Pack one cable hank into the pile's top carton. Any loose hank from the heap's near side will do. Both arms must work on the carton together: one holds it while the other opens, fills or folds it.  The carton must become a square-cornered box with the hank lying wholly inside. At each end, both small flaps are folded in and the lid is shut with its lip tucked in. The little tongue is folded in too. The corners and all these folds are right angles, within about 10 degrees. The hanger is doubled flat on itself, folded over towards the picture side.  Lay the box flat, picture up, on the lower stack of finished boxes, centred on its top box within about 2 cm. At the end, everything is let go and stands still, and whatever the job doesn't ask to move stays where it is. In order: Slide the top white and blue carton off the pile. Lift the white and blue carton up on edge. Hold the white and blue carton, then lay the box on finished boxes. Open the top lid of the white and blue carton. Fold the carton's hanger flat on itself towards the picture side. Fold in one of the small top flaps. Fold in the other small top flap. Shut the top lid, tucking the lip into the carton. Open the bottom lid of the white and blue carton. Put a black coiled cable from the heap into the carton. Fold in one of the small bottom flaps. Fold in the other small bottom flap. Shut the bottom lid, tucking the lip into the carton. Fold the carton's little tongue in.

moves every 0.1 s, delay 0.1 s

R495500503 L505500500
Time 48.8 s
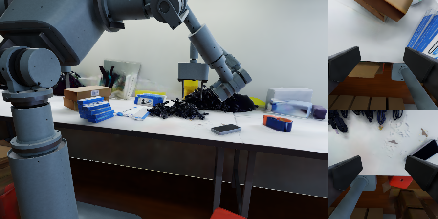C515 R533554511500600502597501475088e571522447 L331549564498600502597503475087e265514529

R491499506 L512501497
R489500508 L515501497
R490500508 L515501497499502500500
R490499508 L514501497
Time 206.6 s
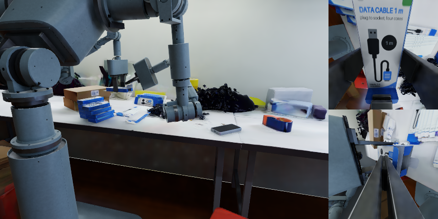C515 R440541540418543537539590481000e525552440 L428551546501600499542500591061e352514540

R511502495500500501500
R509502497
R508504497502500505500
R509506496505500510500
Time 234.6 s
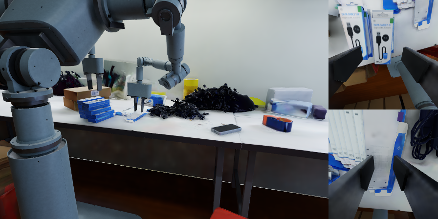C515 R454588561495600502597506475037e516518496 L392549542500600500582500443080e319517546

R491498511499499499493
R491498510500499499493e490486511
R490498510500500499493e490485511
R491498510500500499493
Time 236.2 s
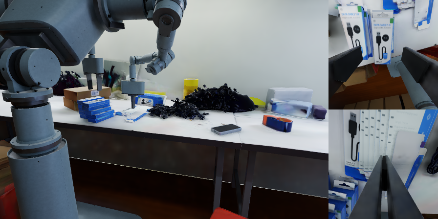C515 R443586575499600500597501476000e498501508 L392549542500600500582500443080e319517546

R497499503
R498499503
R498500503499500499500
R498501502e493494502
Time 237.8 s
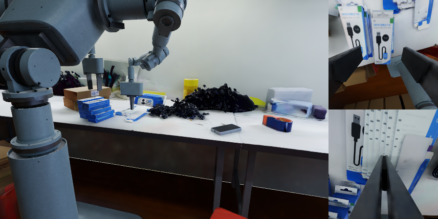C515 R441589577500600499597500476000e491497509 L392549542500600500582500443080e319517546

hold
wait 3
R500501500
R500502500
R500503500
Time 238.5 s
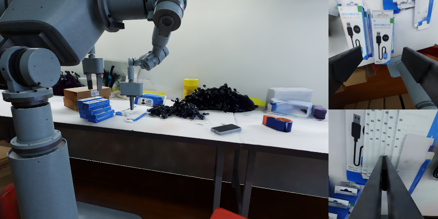C515 R441589578500600500597500476000e491496509 L392549542500600500582500443080e319517546

R500503500
R500502500
R500502500
R500502500
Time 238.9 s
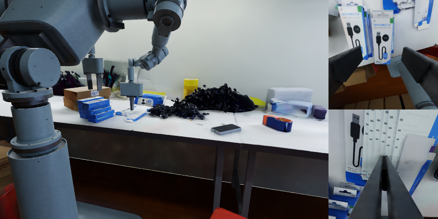C515 R441590578500600500597500476000e490496509 L392549542500600500582500443080e319517546

R500503500
R500502500
R500501500
R500502500
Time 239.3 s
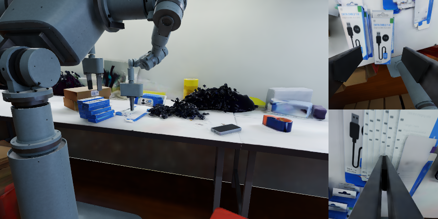C515 R441591578500600500597500476000e490496509 L392549542500600500582500443080e319517546

R501502500
R501502500
hold
hold
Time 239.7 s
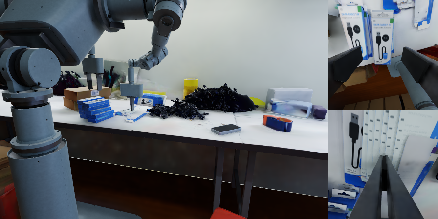C515 R441591578500600500597500476000e490497509 L392549542500600500582500443080e319517546

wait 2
R501500499
R502500497
R501500497
R503501498
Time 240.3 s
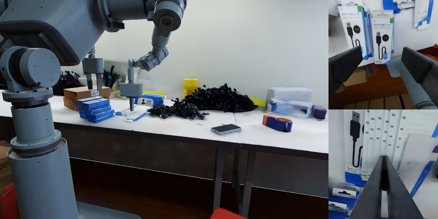C515 R440591577500600500597500477000e491497509 L392549542500600500582500443080e319517546

R502500498
R502500497
R502500498
R502501498
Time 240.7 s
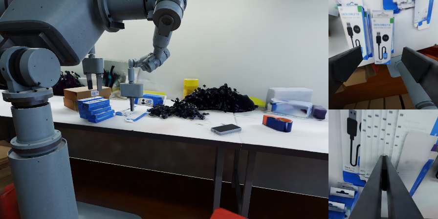C515 R441591577500600500597500477000e492499508 L392549542500600500582500443080e319517546

R502501498
R503500498
R503500498
R502500498
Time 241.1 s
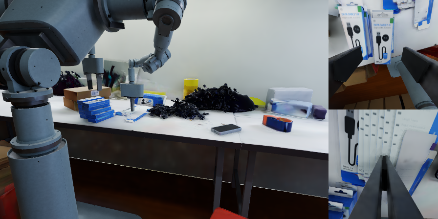C515 R442591576500600500597500477000e494500508 L392549542500600500582500443080e319517546

R502500498
R502500498
R502501498
R502501498
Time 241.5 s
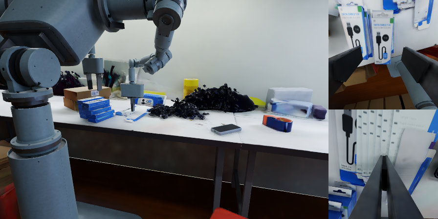C515 R442591575500600500597500477000e495501508 L392549542500600500582500443080e319517546

R502500498
R502500499
hold
hold
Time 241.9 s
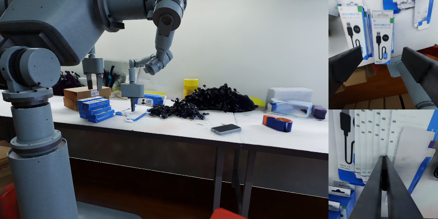C515 R443591575500600500597500476000e496502507 L392549542500600500582500443080e319517546

hold
hold
R500501500
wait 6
R501501498
R502500497
R502500497
R502501498
R502500498
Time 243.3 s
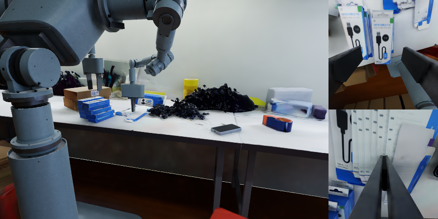C515 R443592574500600500597500477000e498503507 L392549542500600500582500443080e319517546

R502500498
R502501498
R502500498
R502500498
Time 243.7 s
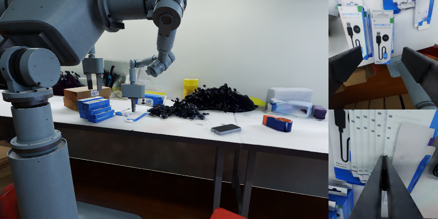C515 R444592573500600500597500477000e499504506 L392549542500600500582500443080e319517546

R502500498
R501500498
R501501499
R501500499
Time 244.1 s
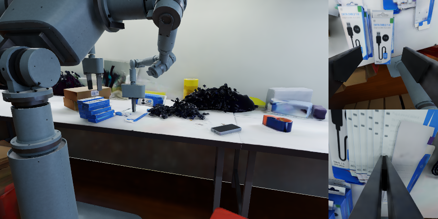C515 R444592572500600500597500476000e500505506 L392549542500600500582500443080e319517546

R502500498
R502501498
R501500498
R502500498
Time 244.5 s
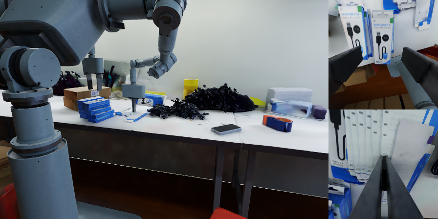C515 R445592571500600500597500476000e501506506 L392549542500600500582500443080e319517546

hold
hold
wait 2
R498494500
R497489499
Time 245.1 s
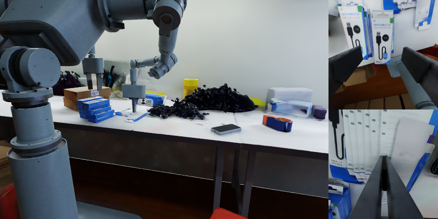C515 R445592571500600500597500476000e502506505 L392549542500600500582500443080e319517546

R497488499
R495493494
R494499490
R494500489
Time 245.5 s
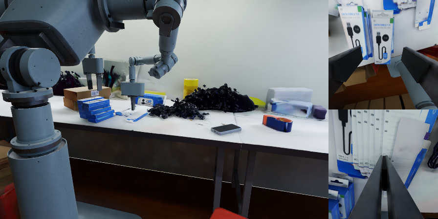C515 R443588569500600500597500476000e502506505 L392549542500600500582500443080e319517546

R495500487
R494500487
R496501492
R496501493e499509495
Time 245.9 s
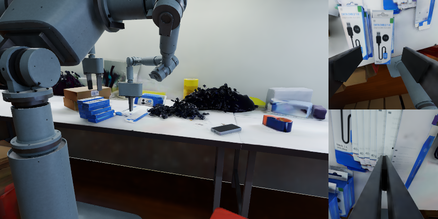C515 R441588564499600500597501476000e503509504 L392549542500600500582500443080e319517546

R495500489e500511493
R493500487
R494501487
R494501487
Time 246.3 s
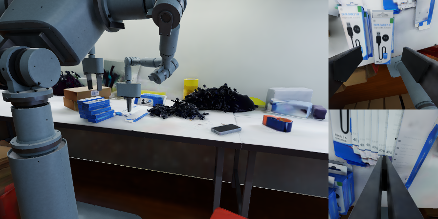C515 R439588559499600500597501476000e503512502 L392549542500600500582500443080e319517546

R496500491
R496500491
R495500489
R494501487
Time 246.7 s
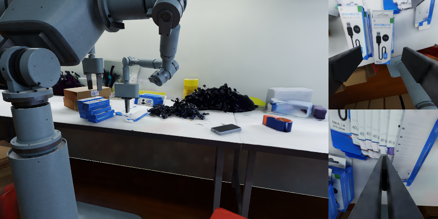C515 R436588555499600500597501476000e503515500 L392549542500600500582500443080e319517546

R494501487
R494501488
R496500492
R497505493
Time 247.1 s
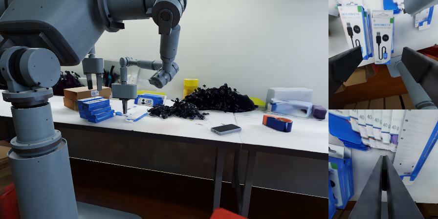C515 R434588550499600500597501476000e503517498 L392549542500600500582500443080e319517546

R497509493e497510492
R498507494e497509493
R498509496
R500512498
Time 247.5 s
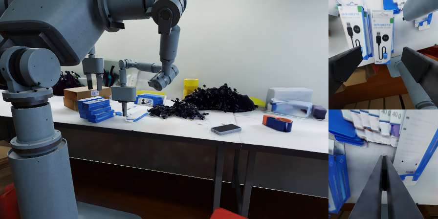C515 R434592547500600500597500476000e503520496 L392549542500600500582500443080e319517546

R505508498
R509502498
R510500498
R510500498
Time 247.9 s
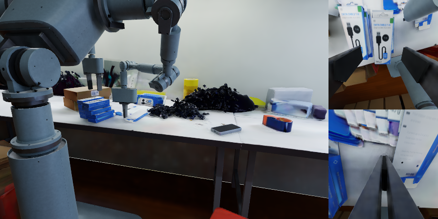C515 R436594546500600500597500476000e505522495 L392549542500600500582500443080e319517546

R510501498
R510500498
R510500498
R510500498
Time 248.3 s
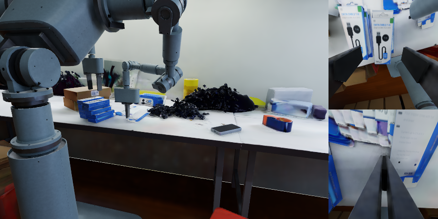C515 R439594545500600500597500476000e508522494 L392549542500600500582500443080e319517546

R504496499
R498492501
R500489501
R505487499501499501500
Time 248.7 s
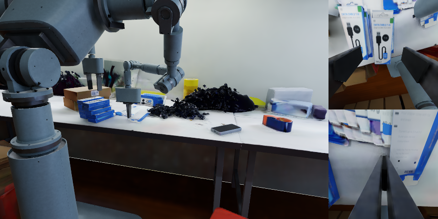C515 R441592544500600500597500476000e510523494 L392549542500600500582500443080e319517546

R506489499e506504496
R509496499501500501500e508506493
R511500498501500502500
R515502498500500502500
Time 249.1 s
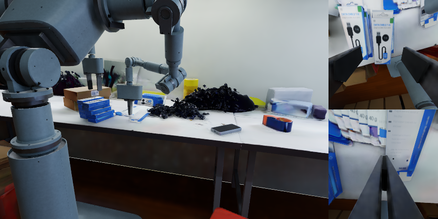C515 R445588544498600501597502477000e514524492 L392549542500600500582500443080e319517546

R515502498500500502500
R510501499
R509501498501500501500
R511500498501500502500
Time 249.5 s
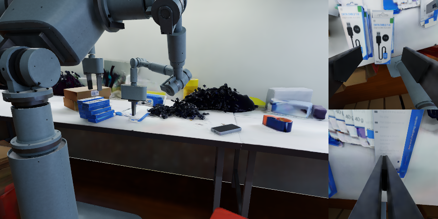C515 R449589543496600502597504477000e519525490 L392549542500600500582500443080e319517546

R513501498e511508489
R511501498501500502500e509508489
R509501498
R507501499
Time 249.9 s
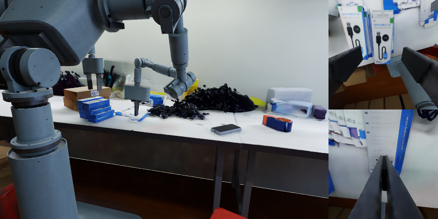C515 R453589542493600503597507477000e524528486 L392549542500600500582500443080e319517546

R506501499
R507500499500500501500
R508500499
R507501499501500501500
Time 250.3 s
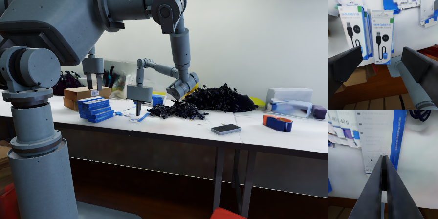C515 R456589542492600503597508477000e526528485 L392549542500600500582500443080e319517546

R505501499
R505500499
R505500499500500501500
R504500499
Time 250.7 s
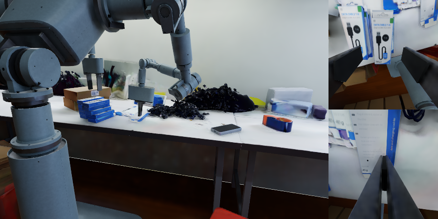C515 R458589541491600504597509477000e529529483 L392549542500600500582500443080e319517546

R504500499
R503500500
R503501500501500501500
R503500500
